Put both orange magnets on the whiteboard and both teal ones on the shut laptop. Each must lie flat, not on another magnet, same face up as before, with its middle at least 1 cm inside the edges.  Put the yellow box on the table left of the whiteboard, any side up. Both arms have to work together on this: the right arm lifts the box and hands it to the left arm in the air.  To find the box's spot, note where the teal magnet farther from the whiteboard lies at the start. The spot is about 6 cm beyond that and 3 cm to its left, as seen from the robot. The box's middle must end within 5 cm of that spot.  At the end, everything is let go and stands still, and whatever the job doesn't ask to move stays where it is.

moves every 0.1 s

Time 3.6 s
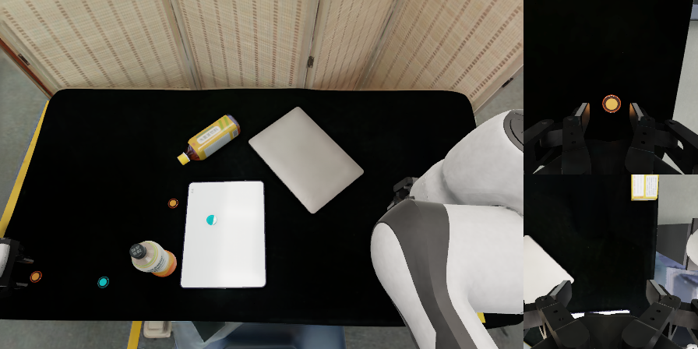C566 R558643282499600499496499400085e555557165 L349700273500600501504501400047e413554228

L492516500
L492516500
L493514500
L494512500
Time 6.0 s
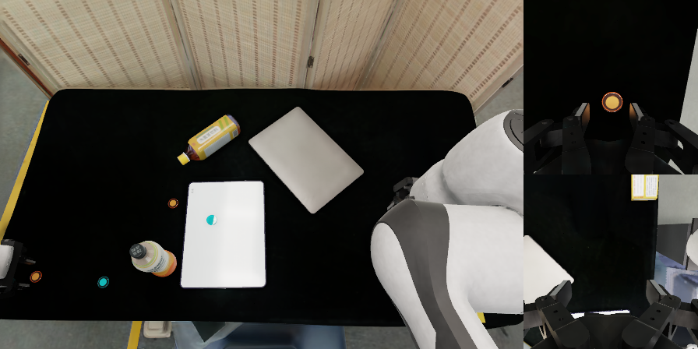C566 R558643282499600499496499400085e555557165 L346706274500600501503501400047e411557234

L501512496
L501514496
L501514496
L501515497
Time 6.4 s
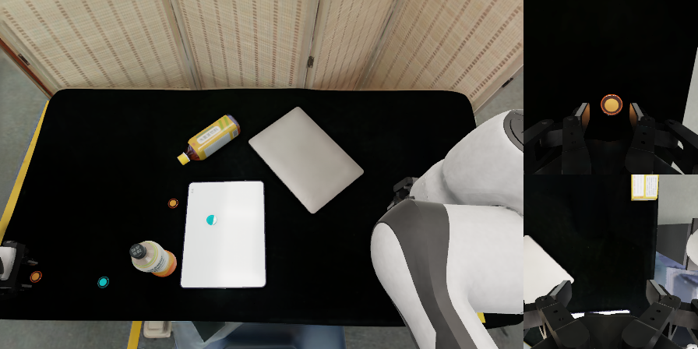C566 R558643282499600499496499400085e555557165 L347708273500600501503501400047e410558236

L500516497
L500515497
L499513498
L499509498
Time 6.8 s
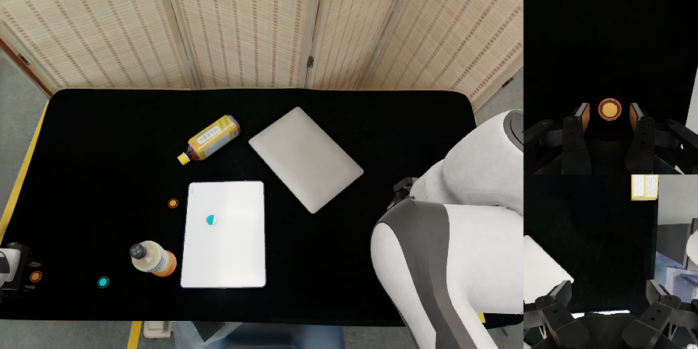C566 R558643282499600499496499400085e555557165 L347710273500600501503501400047e409559238

L499507499
L498505500
L498505500
L498505500
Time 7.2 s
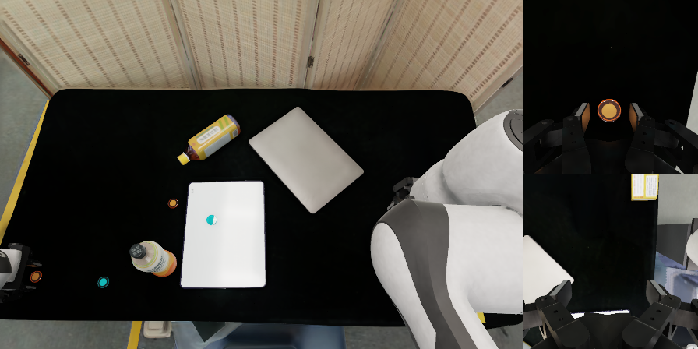C566 R558643282499600499496499400085e555557165 L347711273500600501503501400047e409559238

L498504500
L499503500
hold
hold
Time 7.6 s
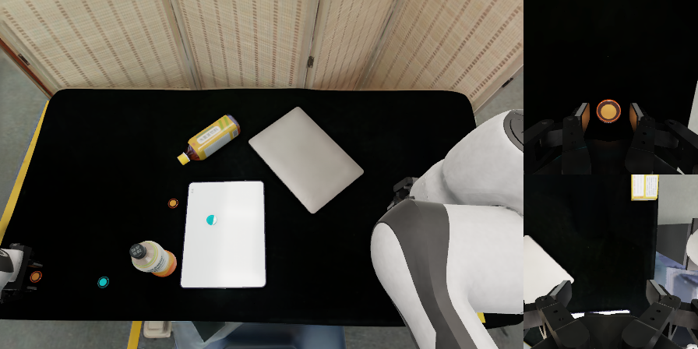C566 R558643282499600499496499400085e555557165 L347712272500600500503500400047e408560240

hold
hold
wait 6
L500499500500500499460
L500499500500500499460
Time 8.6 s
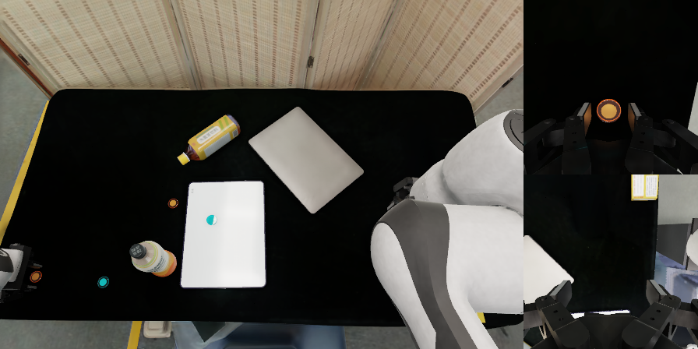C566 R558643282499600499496499400085e555557165 L347712273499600500503500400038e408560240

L501499500500500499460
L501499500500500499466
L502499500500500499474
L502499500500500499474
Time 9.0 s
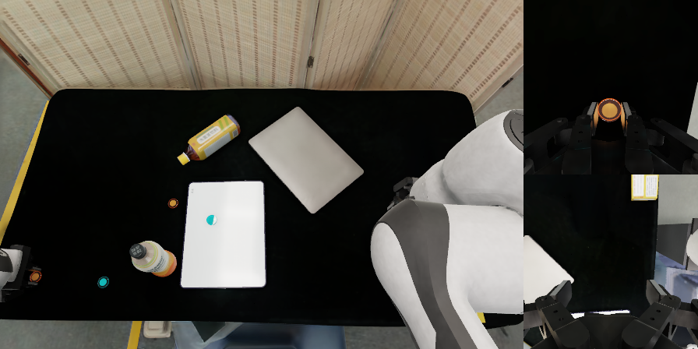C566 R558643282499600499496499400085e555557165 L346712273499600500503500400026e408560240

L502499500500500499474
hold
hold
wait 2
L502492501
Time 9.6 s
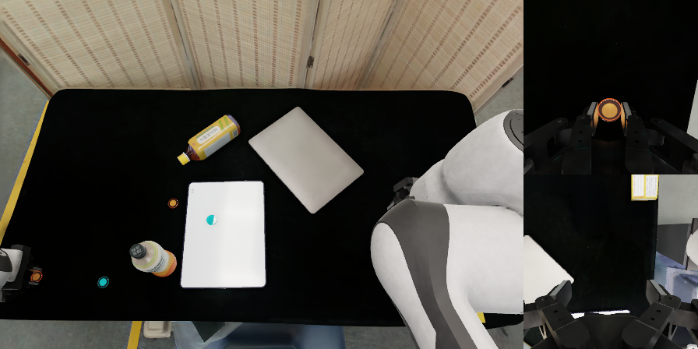C566 R558643282499600499496499400085e555557165 L347712273500600500503500400026e409560239

L503486503
L513479509
L522474515
L534476520
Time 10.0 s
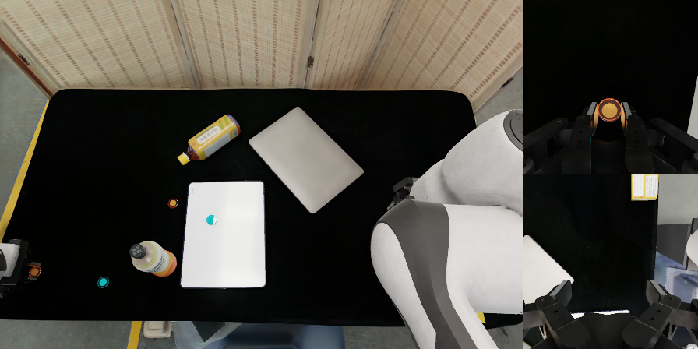C566 R558643282499600499496499400085e555557165 L349707276501600501501501400026e411557236

L542481522
L546487521
L547491519
L546494518499498501490
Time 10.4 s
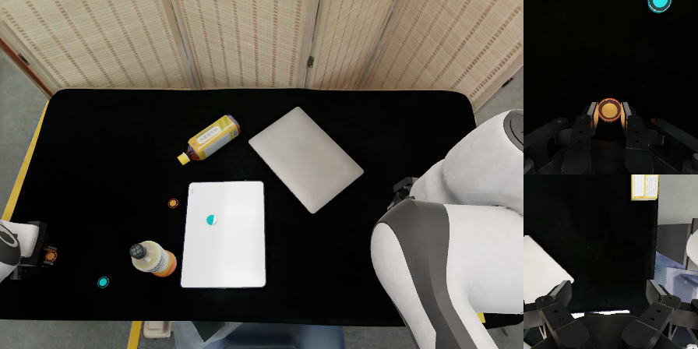C566 R558643282499600499496499400085e555557165 L361703285501600501501501400026e416555232

L545496518499498501490
L545497519
L545498520
L546499520
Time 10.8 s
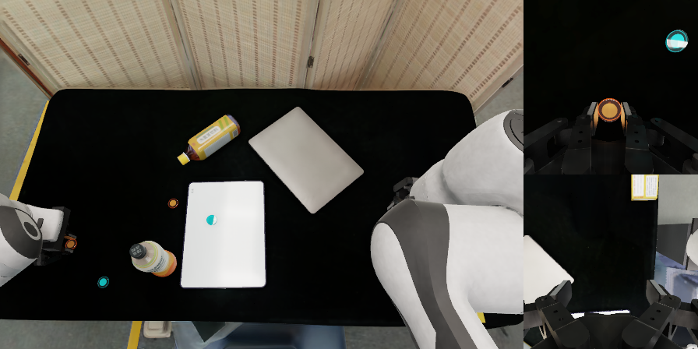C566 R558643282499600499496499400085e555557165 L373702293501600501501501400026e419554231

L546500520
L546500519
L546500519
L545500519
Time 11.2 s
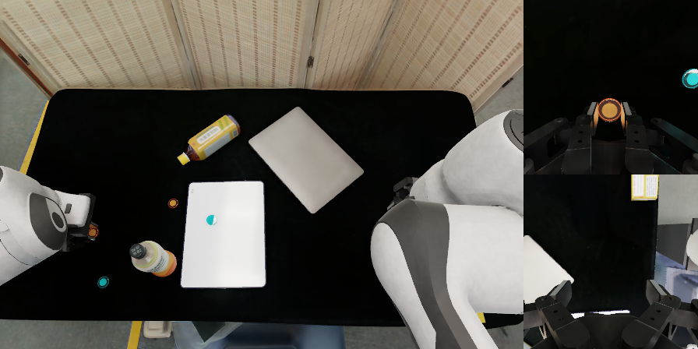C566 R558643282499600499496499400085e555557165 L386701300501600501501501400026e423554232

L545500519
L544501520499498502490
L544501521499498502490
L543501522499498502490
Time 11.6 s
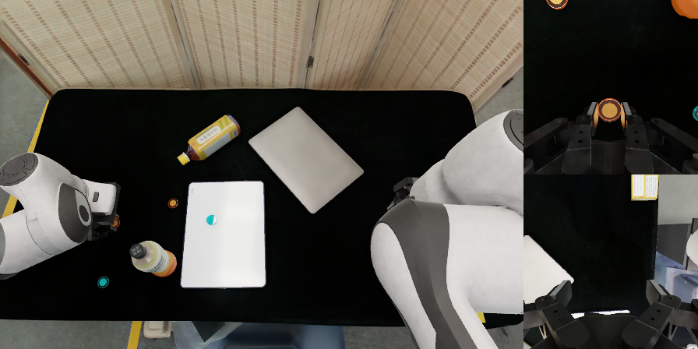C566 R558643282499600499496499400085e555557165 L399701306502600501501501400026e426554233

L543502522499498502490
L542503522499498502490
L542505522499498503490
L542507522499498503490
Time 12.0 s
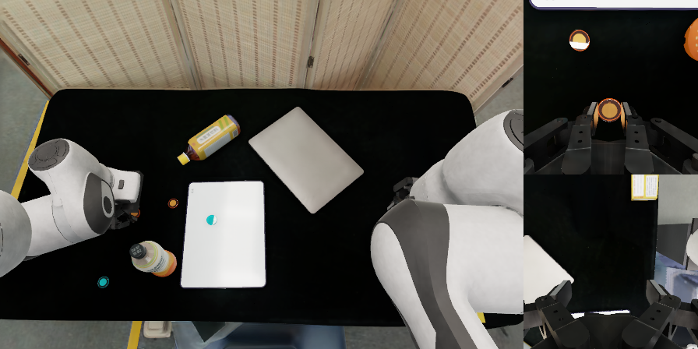C566 R558643282499600499496499400085e555557165 L412700313502600501501501400026e429554234

L543508522499498503490
L543509522498498503490
L543509522498498503490
L543510522499498503490
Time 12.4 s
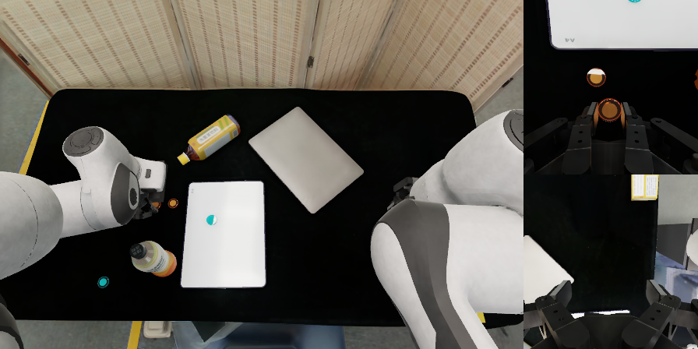C566 R558643282499600499496499400085e555557165 L425700319502600501501501400026e433555237

L543510521499498503490
L544511520499498503490
L544512519499498503490
L542513518499498503490
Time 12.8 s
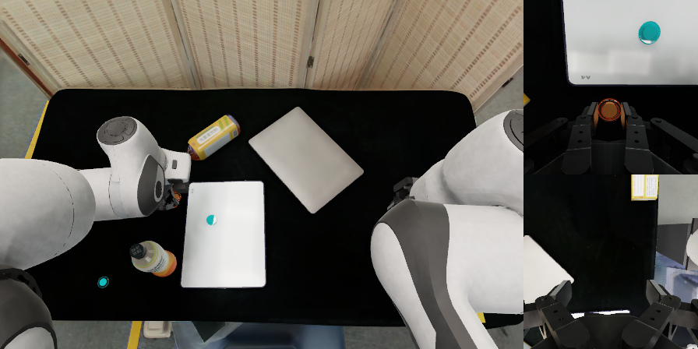C566 R558643282499600499496499400085e555557165 L438700324502600501501501400026e437557240

L538514516499498503490
L531515513499498503490
L525516511499498503490
L519517509499498502490
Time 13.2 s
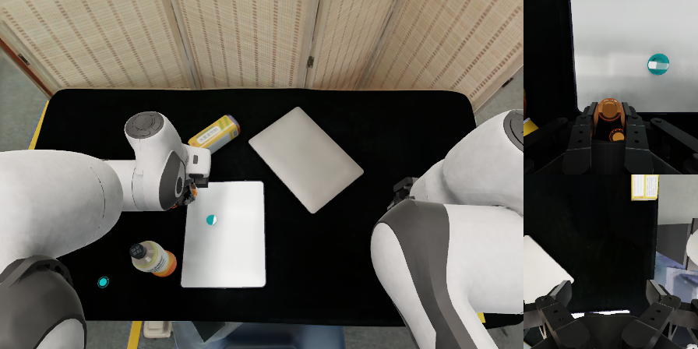C566 R558643282499600499496499400085e555557165 L448702327502600500501500400026e440559244

L515517507500498502490
L513516506500498502490
L510516506500497502490
L509516506501497502490
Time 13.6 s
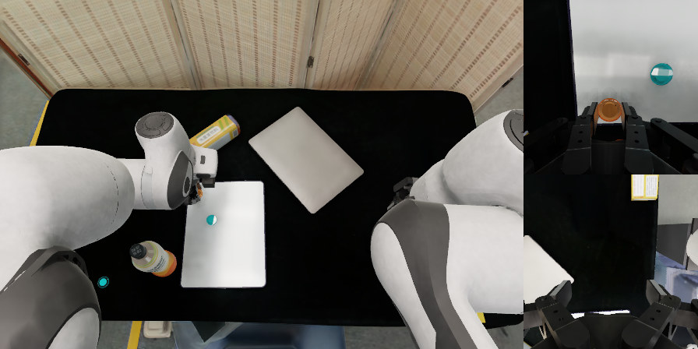C566 R558643282499600499496499400085e555557165 L451705328502600499501499400026e442560246

L508517506501497502490
L507515506501498502490
L506514506502498502490
L505514506502498501490
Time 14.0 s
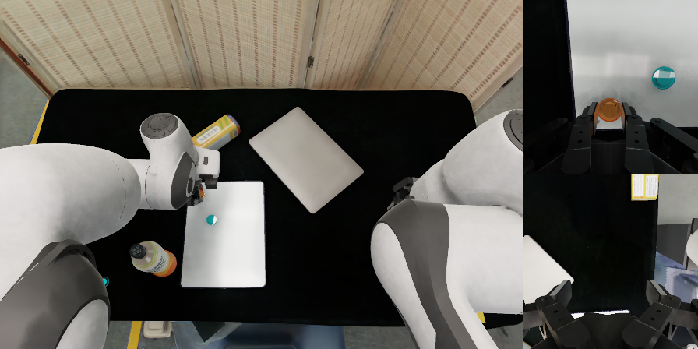C566 R558643282499600499496499400085e555557165 L451707328501600498501498400026e443562248

L505512506502497501490
L504511506502497501490
L504509506502497501490
L504508506502498501490
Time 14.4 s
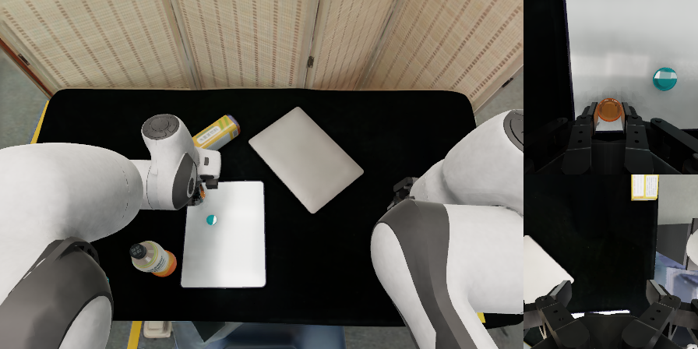C566 R558643282499600499496499400085e555557165 L451708328501600498501498400026e443562249

L504508506502498501490
L504508506502498501490
L504508505502498501490
L503506503
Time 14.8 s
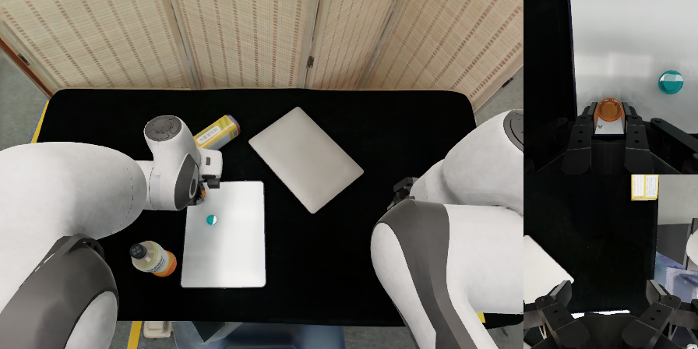C566 R558643282499600499496499400085e555557165 L452709329501600499502499400026e444563250

L502504502
hold
L498498501
L498497500
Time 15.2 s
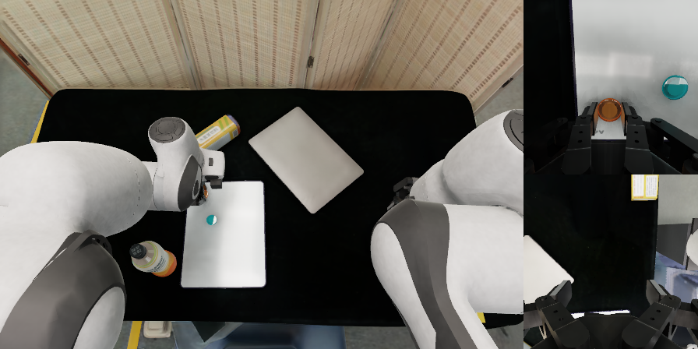C566 R558643282499600499496499400085e555557165 L453710329500600500503500400026e444564251

L498497500
L497498499
L497498499
L498498499
L498498499
